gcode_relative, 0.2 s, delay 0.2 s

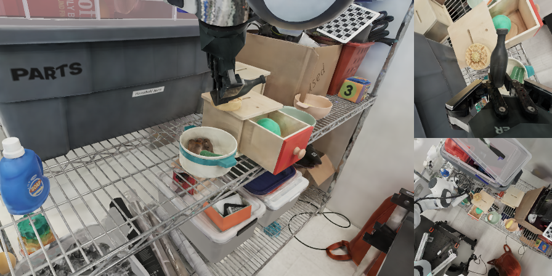R 690 32 169, 26 -36 -90, -86 35 -39, 27. Camera 357 382 353, 61 -60 -51, -65 -75 10

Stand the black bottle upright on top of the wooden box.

G91 G1 X-1.8 Y-15.3 Z3.7 A-7.0 B3.1 C3.0 S0.0
